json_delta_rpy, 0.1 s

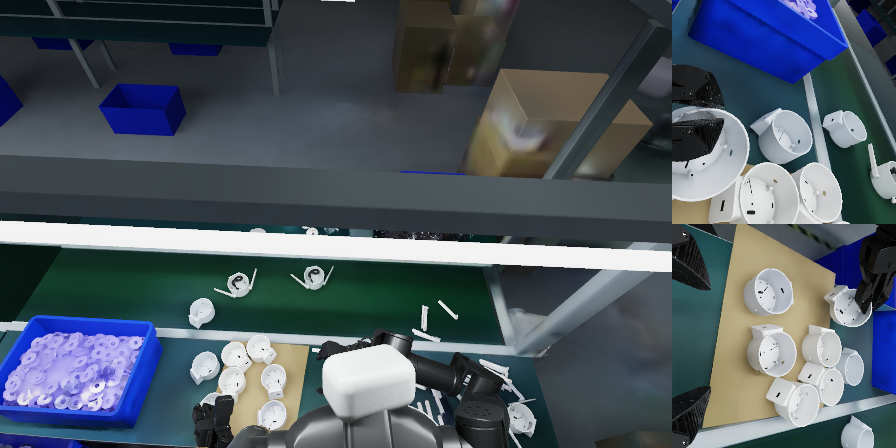R 272 103 166, -2 66 -75, 100 2 -2, 92. L 198 475 120, 62 51 -59, 20 -83 -52, 9. Camera -71 73 1383, 63 -4 -77, -3 -100 2

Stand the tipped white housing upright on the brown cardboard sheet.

{"left": {"position": {"x": -8.2, "y": -6.2, "z": -7.1}, "rotation": {"roll": -5.3, "pitch": -2.7, "yaw": 2.2}, "grip": 0.00}}
